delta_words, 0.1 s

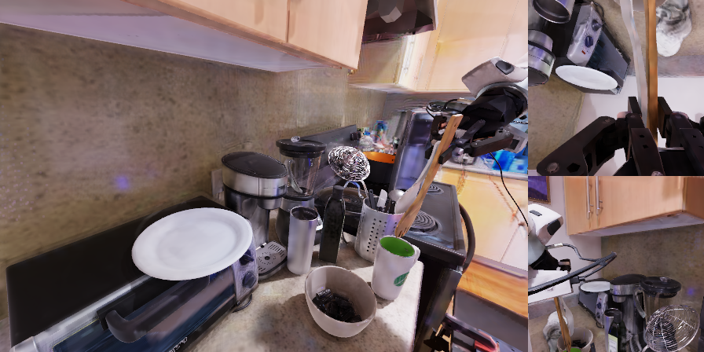R 346 95 409, -77 58 -24, 42 18 -89, 17. Camera 486, 1 34 94, 100 -2 0

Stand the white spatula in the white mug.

R left 2 down 3 near 7 ccw 1 tipleft 3 close 17
